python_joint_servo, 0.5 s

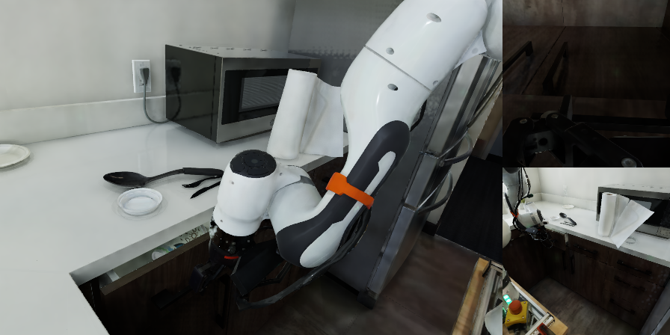R joints 42 37 -7 -117 -26 163 57, 507 353 -131, 24 -5 -97, -6 100 -7, 88. Camera 150 671 386, 62 -66 -43, -69 -72 11
arm.servo_j([0.731, 0.649, -0.117, -2.049, -0.462, 2.846, 1.002])
arm.gripper.move(0.088)

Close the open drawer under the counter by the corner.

arm.servo_j([0.640, 0.746, -0.050, -1.880, -0.412, 2.773, 0.888])
